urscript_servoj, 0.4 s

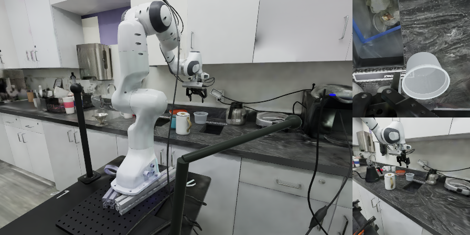R joints -2 -4 -7 -131 8 145 -12, 574 -79 194, 30 2 -95, 6 100 4, 88. Camera -553 -419 389, 88 39 -26, 41 -91 0
servoj([-0.0279, -0.0656, -0.1249, -2.2950, 0.1394, 2.5368, -0.2173])
rq_move(0)

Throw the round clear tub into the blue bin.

servoj([-0.0374, 0.1297, -0.1212, -2.2171, 0.3373, 2.7602, -0.3576])
